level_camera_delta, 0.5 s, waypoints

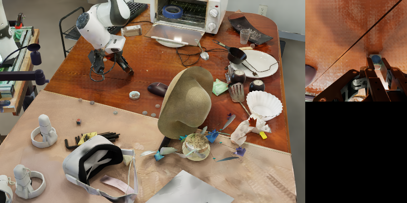R -102 986 1376, 49 85 20, -39 1 92, 18. Camera 1009, 0 65 76, 100 0 0

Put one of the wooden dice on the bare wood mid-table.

R501506505501501497490
